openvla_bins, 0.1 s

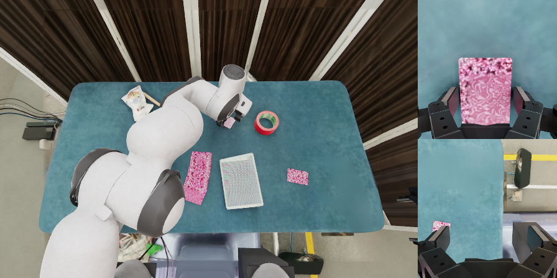R 505 204 503, 1 36 93, -2 93 -36, 85. L 76 -94 923, -1 35 94, -52 80 -30, 61. Camera 846, 0 -35 -94

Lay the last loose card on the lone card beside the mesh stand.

128 128 128 128 128 128 255 128 128 128 128 128 128 128
